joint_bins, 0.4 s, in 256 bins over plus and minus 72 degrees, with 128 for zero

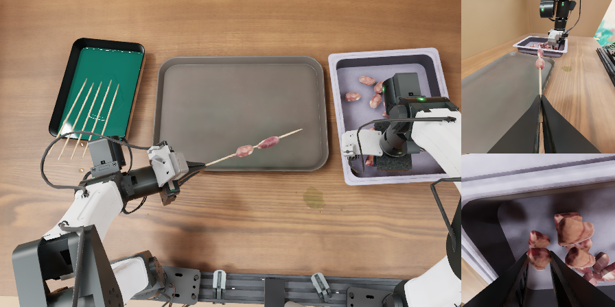R joints 8 106 65 -49 4 -86, 318 -220 36, 1 -7 -100, 100 5 1, 31. L joints 21 79 23 -18 69 73, 235 172 103, 43 -84 -33, -89 -45 0, 3. Camera 32 53 880, 29 7 -95, 11 -99 -4

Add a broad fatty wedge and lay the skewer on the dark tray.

130 123 139 115 128 123 72 128 128 128 128 128 128 0
